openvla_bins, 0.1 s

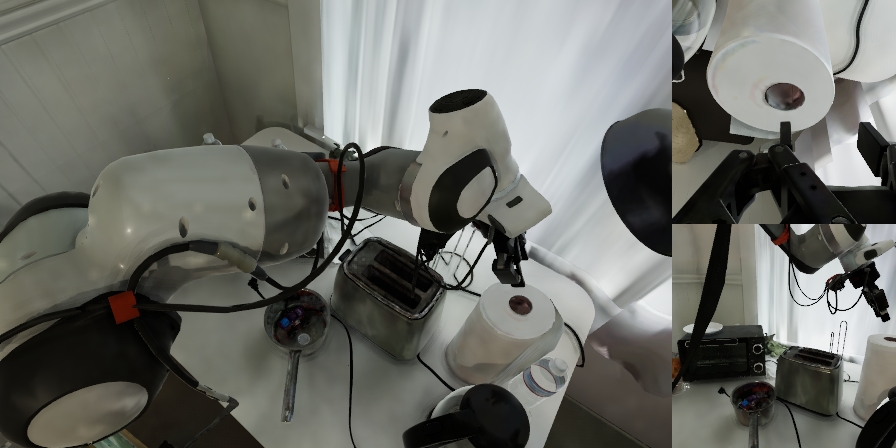R 316 78 660, 50 67 55, 38 -74 55, 53. Camera 913, 0 -62 -79

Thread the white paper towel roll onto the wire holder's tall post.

130 131 131 128 129 130 152
